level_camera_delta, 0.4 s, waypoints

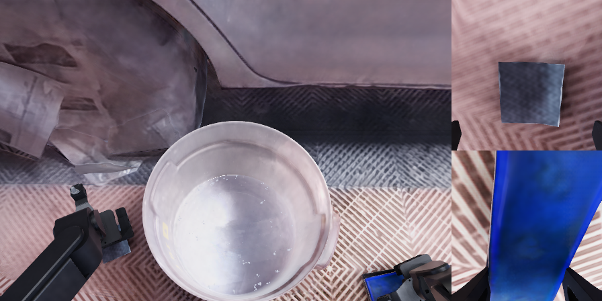R 400 856 77, 7 99 13, -38 -9 92, 53. L -275 827 169, -5 99 10, 92 1 40, 99. Camera 896, 0 91 42, 100 0 0

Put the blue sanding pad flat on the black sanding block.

R503507497500500500490 L500499500498499500501
